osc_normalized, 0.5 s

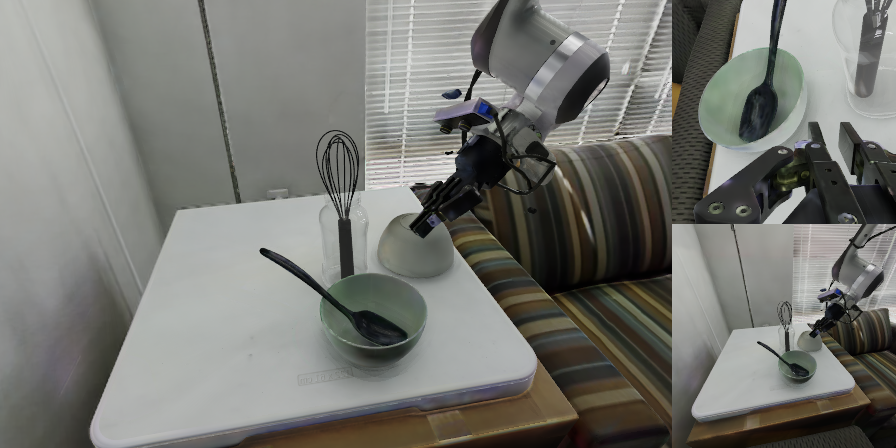R 613 30 126, 22 77 -60, 79 -50 -35, 19. Camera 311 470 448, 65 -56 -51, -67 -74 -4

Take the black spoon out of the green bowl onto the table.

[0.083, 0.442, 0.076, -0.262, 0.110, -0.180, 0.55]
